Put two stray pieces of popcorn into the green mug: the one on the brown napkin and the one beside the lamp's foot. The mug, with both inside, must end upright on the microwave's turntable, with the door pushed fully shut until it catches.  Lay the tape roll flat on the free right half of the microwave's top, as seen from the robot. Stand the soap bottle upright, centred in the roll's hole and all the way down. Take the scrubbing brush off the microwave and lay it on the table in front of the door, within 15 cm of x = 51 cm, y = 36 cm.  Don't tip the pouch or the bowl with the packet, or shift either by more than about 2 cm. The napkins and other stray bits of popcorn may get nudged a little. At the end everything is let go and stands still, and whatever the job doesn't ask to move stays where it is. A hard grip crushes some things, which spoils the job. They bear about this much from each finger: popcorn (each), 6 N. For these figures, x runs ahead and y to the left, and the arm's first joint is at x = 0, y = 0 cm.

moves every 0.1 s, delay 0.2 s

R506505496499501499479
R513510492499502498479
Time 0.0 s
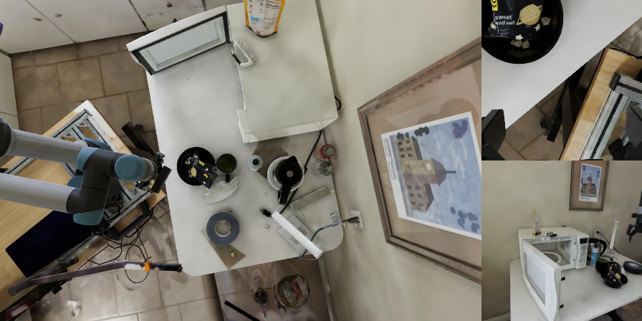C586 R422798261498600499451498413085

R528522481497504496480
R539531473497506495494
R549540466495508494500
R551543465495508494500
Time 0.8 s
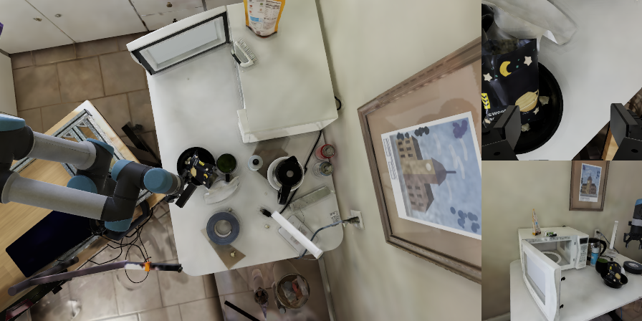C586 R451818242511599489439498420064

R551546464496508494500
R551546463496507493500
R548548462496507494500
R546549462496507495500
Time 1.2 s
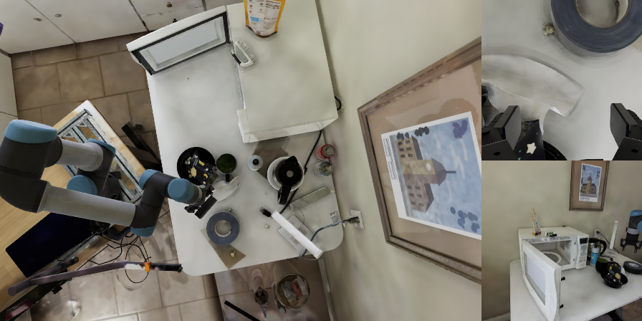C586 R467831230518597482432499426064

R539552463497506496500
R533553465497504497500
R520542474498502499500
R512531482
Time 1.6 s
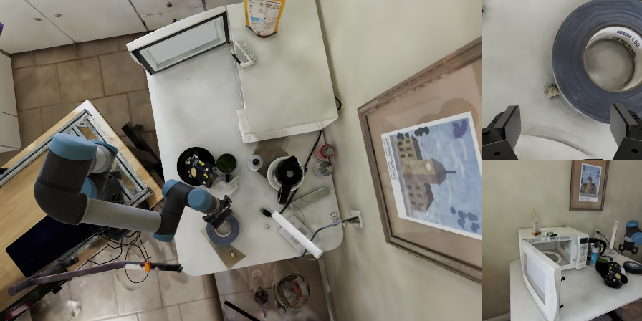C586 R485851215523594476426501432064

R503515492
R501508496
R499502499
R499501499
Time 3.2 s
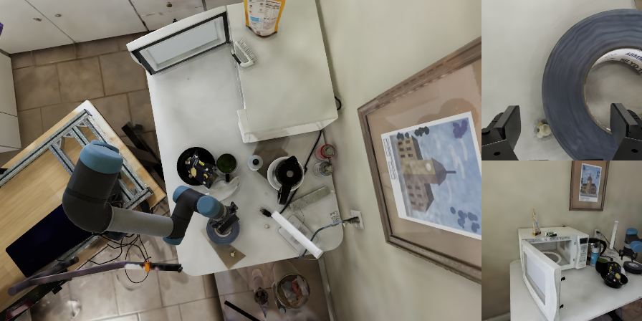C586 R489864209522594474426499433064

R508527492
R507522493
R507519494
R504511496500500499460
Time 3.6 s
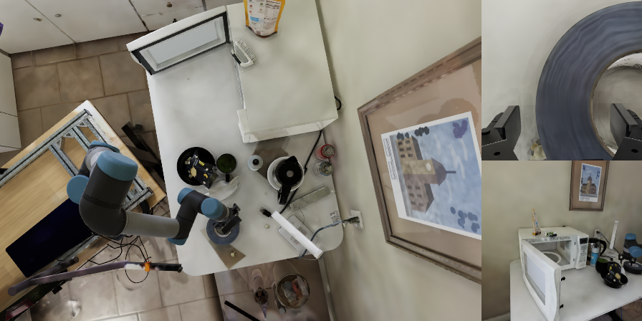C586 R491874207522594475426499433064

R503504498500500499460
R501499499500500499460
R501500500500500500460
R501500500500500500460
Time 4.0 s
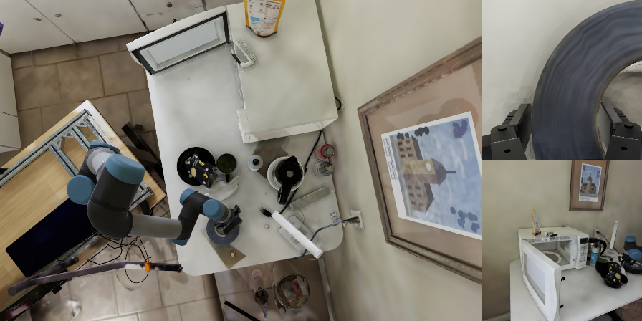C586 R492877206523594475426500433041

R501500500500500500460
R500499500500500500460
hold
hold
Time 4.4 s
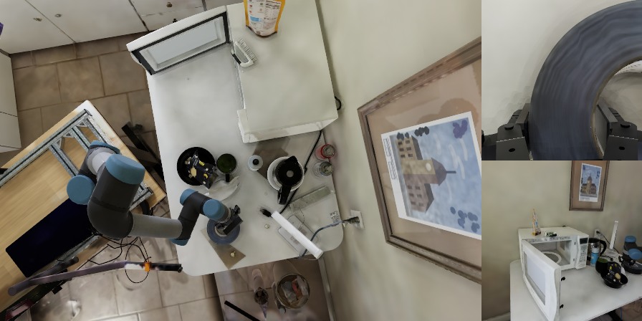C586 R492877206523594475426500433041

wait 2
R500490499
R501481499
R501461498
R501448498
R501437501
R502436505500499499490
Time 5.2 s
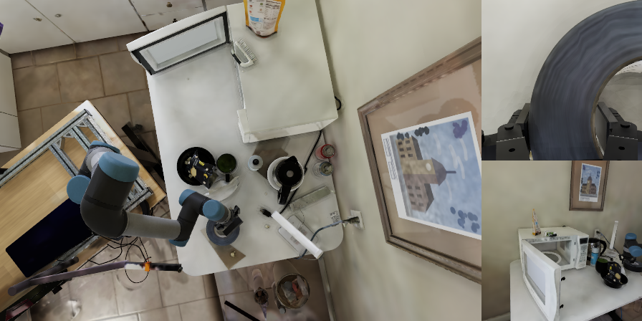C586 R492867206522594475426499433041

R503436519500496499490
R503437532500493499490
R503441548499490499490
R503444555499489499490
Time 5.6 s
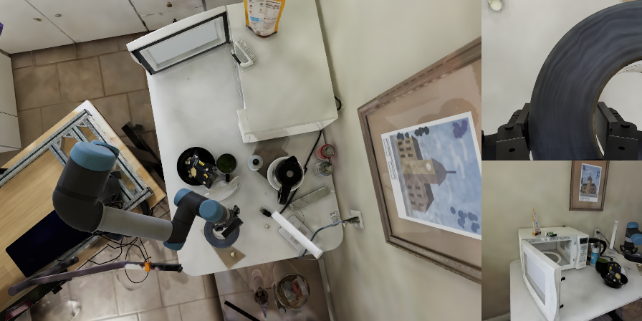C586 R492845211523594476429500430041

R503446560500488499490
R503445559500488499490
R503445559500488499490
R503445560499488499490
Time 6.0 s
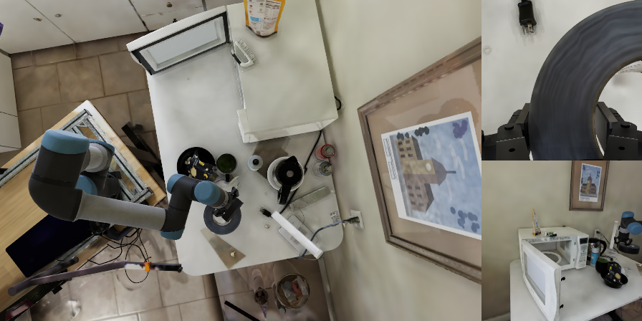C586 R493829229526594479438500422041

R503446560500488499490
R503446560500488499490
R505449561500488499490
R507451563499488499490
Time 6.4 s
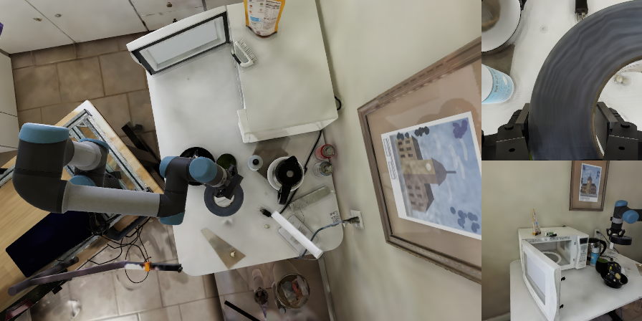C586 R494811250528594483450500413041

R512457566500489499490
R516461568500489499490
R522470570500490499490
R525476570500491499490
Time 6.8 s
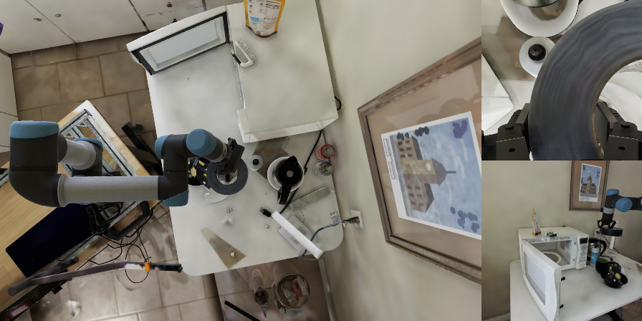C586 R497795273531594488463500407041

R530486570500492499490
R533490570500493500490
R537497569500493500490
R539500568500494500490
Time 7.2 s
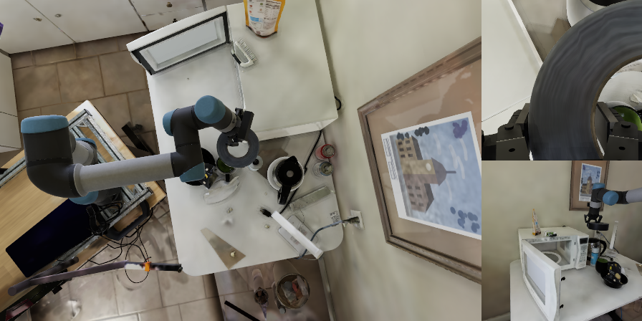C586 R507787298533594491474500404041

R540504567500494499490
R540503568500495499490
R538505565500495500490
R536507562500495500490
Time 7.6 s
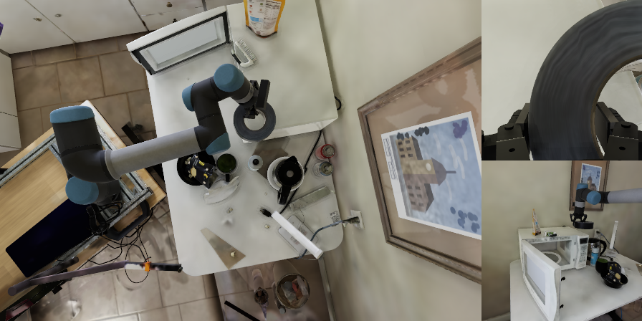C586 R523787325534594494482501402041

R527510545499497500490
R518510531
R507507513
R503502506
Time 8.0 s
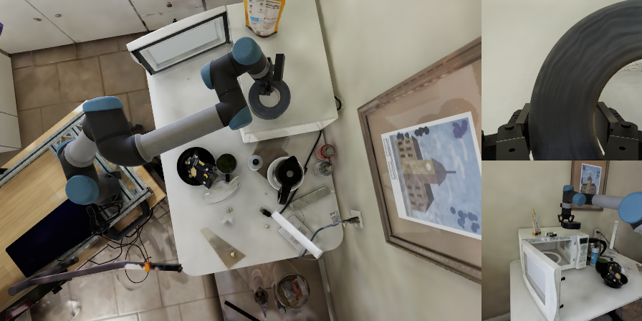C586 R533791342533594495486500401041

hold
R500498501
hold
hold
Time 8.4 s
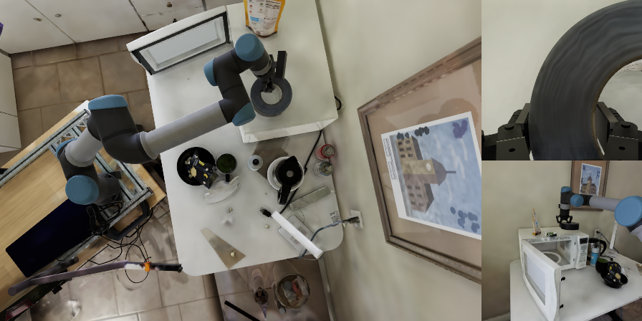C586 R534791344533594495486500401041

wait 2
R500505500
R500511500
R500517500
R500516500
R499512500
R499508500
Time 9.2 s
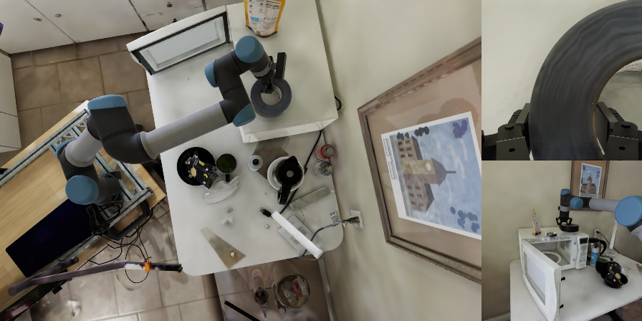C586 R534796344533594495486500401041

R499502499
hold
R499498499
R499498500
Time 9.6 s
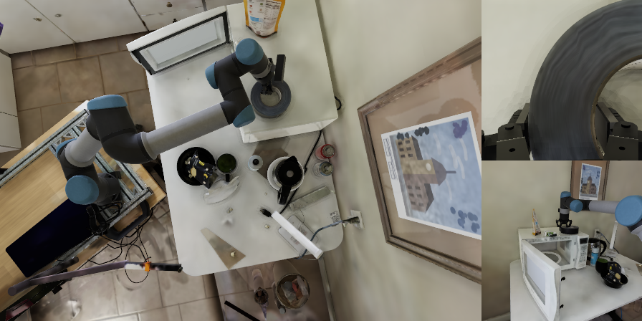C586 R534800344534594495486500401041

R499498500
R499498500
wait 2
R500499500500500500523
R500499500500500500523
R500500500500500500523
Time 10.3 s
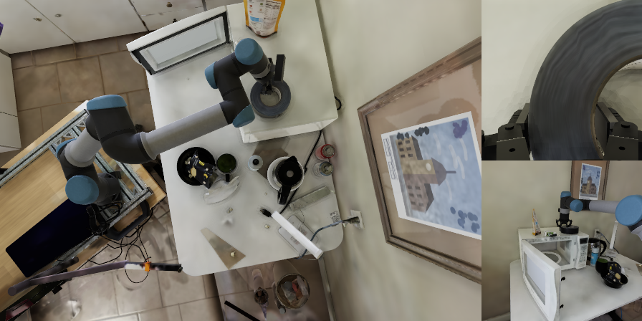C586 R534799344534594495486500401041

R500500500500500500517
R497493500500500500506
R494484501
R488468502
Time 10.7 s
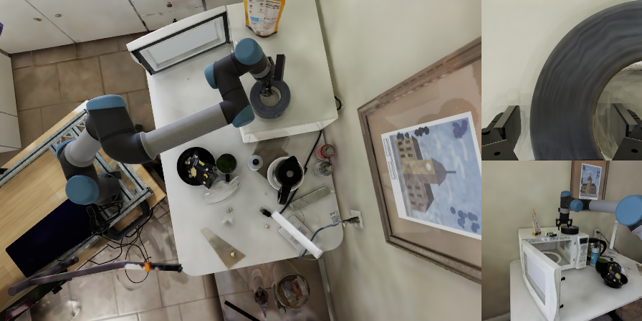C586 R534799344534594495486500401064

R485457502
R485460502
R489470502
R494487502
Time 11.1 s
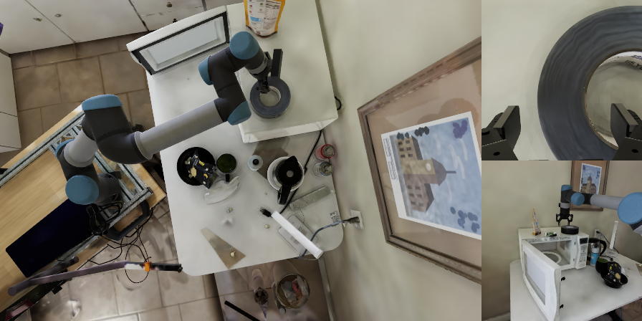C586 R529785344534594495486500401064

R498495501
hold
hold
hold
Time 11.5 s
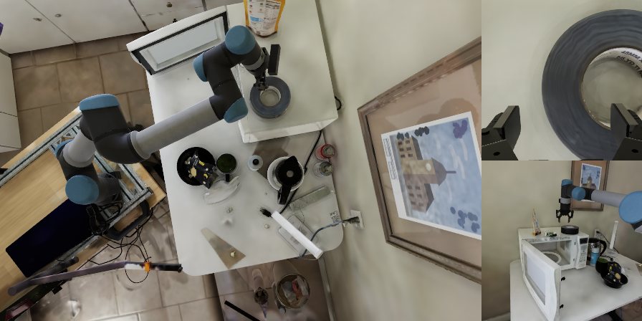C586 R528781345534594495486500401064

hold
R496502493500499499521
R493502485500498499521
R483502464500497496520
R477502450501496495508
R470503436501495493500
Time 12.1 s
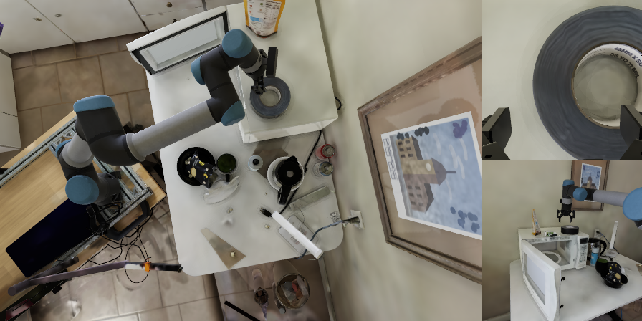C586 R525782340536593496488500401085

R470502433501494492500
R468504430500493492500
R468505431500493492500
R471512432500493492500
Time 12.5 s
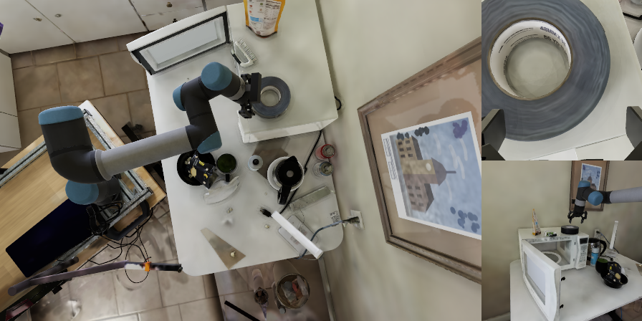C586 R514783317545589499495502400085

R473519432501494491500
R478532435501493491500
R482540439501493491500
R490552448500492491500
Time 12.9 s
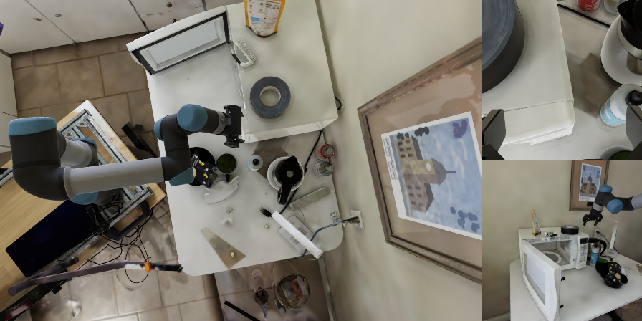C586 R503789293554584504504502400085

R495559454500493491500
R502567464500493492500
R506572470501494492500
R509572478501495494500
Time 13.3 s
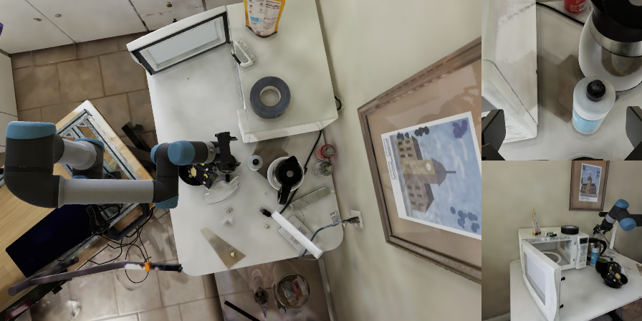C586 R501808276563577510514501401085

R510570481501495494500
R508553487500496496500
R505539490500497497500
R501518495
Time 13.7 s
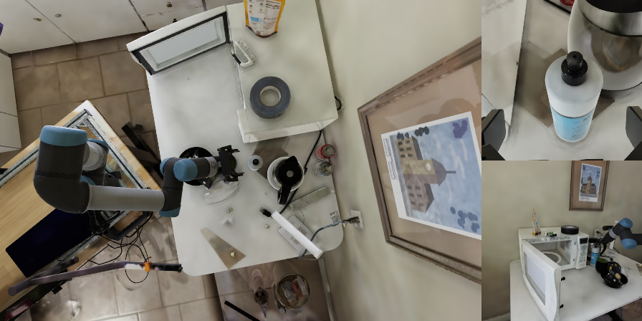C586 R504831269569571515520500402085

R500511497
R499504499
R499504499
R499503499
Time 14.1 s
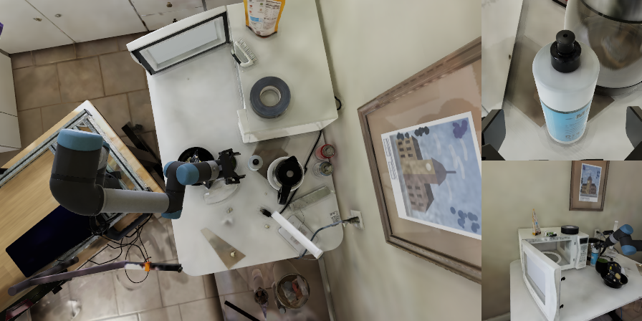C586 R505835268570570515521500402085

R499503499
R499503499
R499502499
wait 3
R507507501
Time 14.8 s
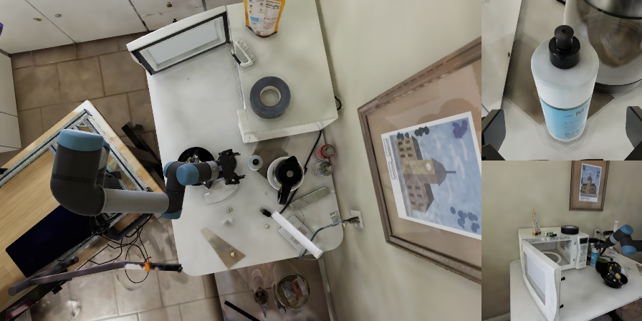C586 R505836268569571515521500402085

R514512503
R522520505
R525523506
R527526507
R527525507
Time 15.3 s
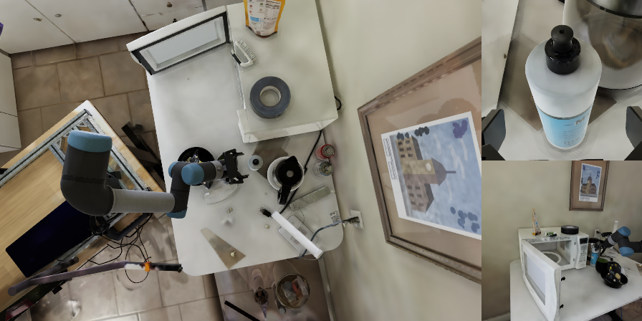C586 R511842269569571515521500402085

R523521507
R520518506
R511509504500500500460
R506503502500500500460
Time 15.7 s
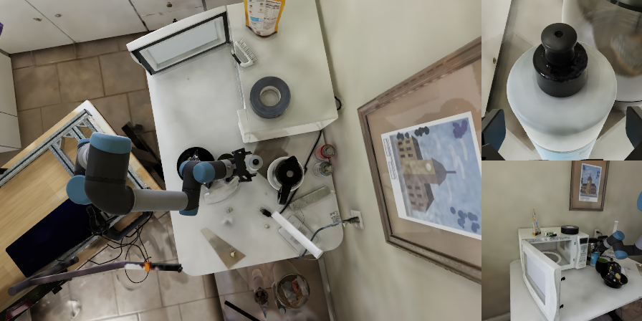C586 R518850270569571515521500402085

R501499502500500500460
R502498502500500500460
R501499501500500500460
R501499501500500500460
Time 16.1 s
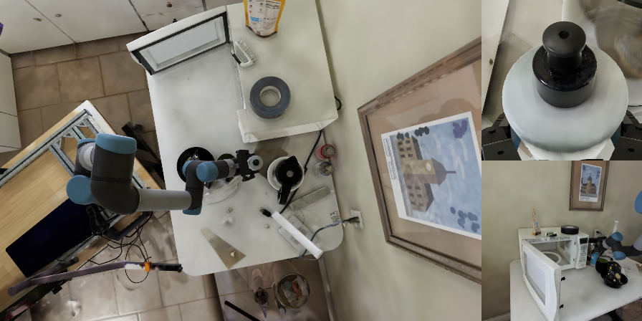C586 R520852271569571515521500402058

R500499501500500499460
hold
hold
hold
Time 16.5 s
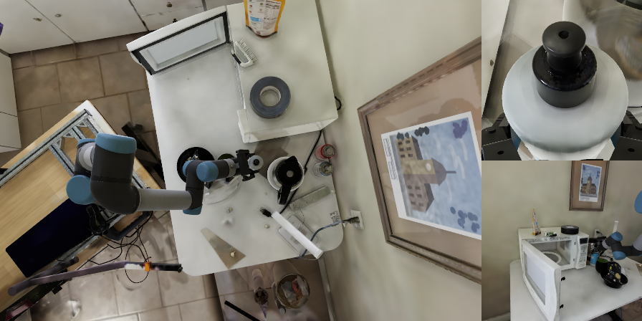C586 R521851271569571515521500402058

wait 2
R500492501
R500484501
R500462502
R500446502
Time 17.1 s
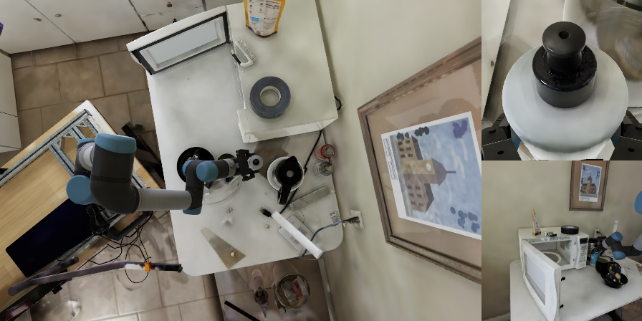C586 R520850271569571515521500402058

R500430503
R500426503
R500423503
R500423503
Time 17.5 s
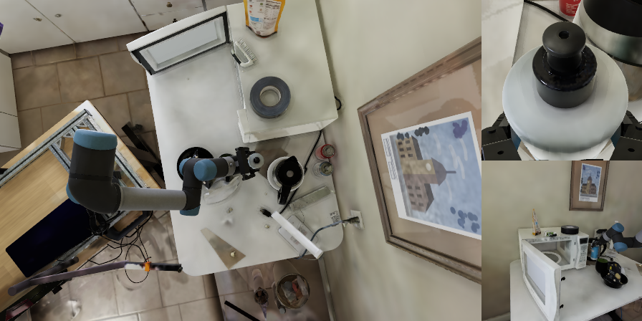C586 R520833272569571515521501402058

R500423504
R499423504
R499423504
R499424505
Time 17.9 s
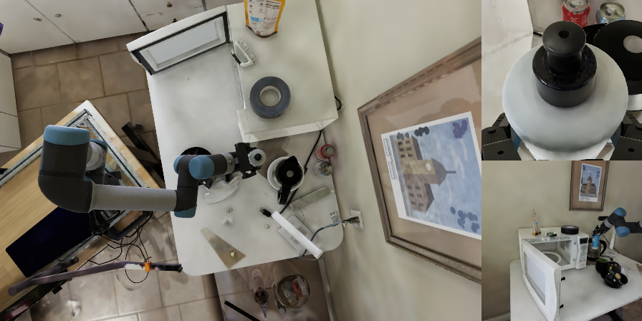C586 R520803274569571515521500402058

R501424509
R501424513
R503427522
R504430528
